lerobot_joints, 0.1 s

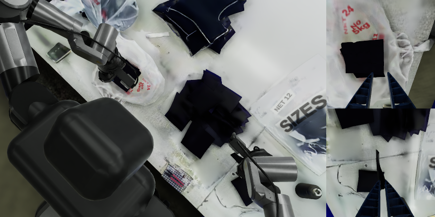R joints -73 -93 82 -114 98 -58 49, 359 -343 169, 16 0 -99, 98 -7 16, 8. L joints -77 85 -95 -128 -103 -59 -69, 260 280 123, 0 0 -100, -100 -9 0, 28. Camera 110 -144 1150, 18 17 -97, 69 -72 0
{"right_j1.pos": -72.6, "right_j2.pos": -92.7, "right_j3.pos": 81.7, "right_j4.pos": -114.2, "right_j5.pos": 97.8, "right_j6.pos": -58.3, "right_j7.pos": 48.9, "right_grip.pos": 8, "left_j1.pos": -77.3, "left_j2.pos": 84.5, "left_j3.pos": -94.9, "left_j4.pos": -127.5, "left_j5.pos": -103.0, "left_j6.pos": -59.2, "left_j7.pos": -69.0, "left_grip.pos": 27}

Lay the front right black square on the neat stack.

{"right_j1.pos": -72.2, "right_j2.pos": -92.6, "right_j3.pos": 81.6, "right_j4.pos": -105.7, "right_j5.pos": 92.3, "right_j6.pos": -58.7, "right_j7.pos": 41.7, "right_grip.pos": 0, "left_j1.pos": -77.3, "left_j2.pos": 84.5, "left_j3.pos": -94.9, "left_j4.pos": -127.5, "left_j5.pos": -103.0, "left_j6.pos": -59.2, "left_j7.pos": -69.0, "left_grip.pos": 27}
